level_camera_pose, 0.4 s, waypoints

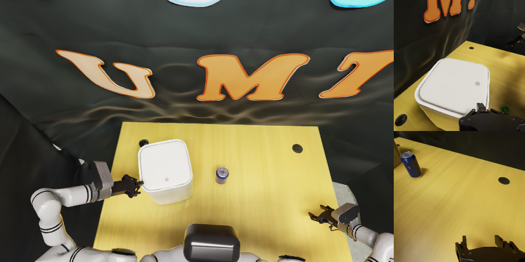R 535 1096 192, -25 82 51, 88 -2 47, 64. L -229 869 257, 65 68 36, 49 -1 -87, 0. Camera 1216, -1 87 49, 100 1 0
R634774298475582551588498547064 L443717314565568536549499413000

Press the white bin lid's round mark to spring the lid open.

L453717316567569526536500407000
